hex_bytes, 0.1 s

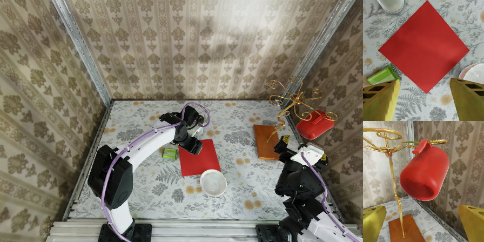R 428 531 317, 58 -10 81, 81 0 -58, 92. L 30 668 394, 29 94 20, 80 -13 -59, 63. Camera 811, -1 78 63, 100 1 0

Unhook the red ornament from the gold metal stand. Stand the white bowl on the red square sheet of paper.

8008008008008008000017848B583F7B57B5817810
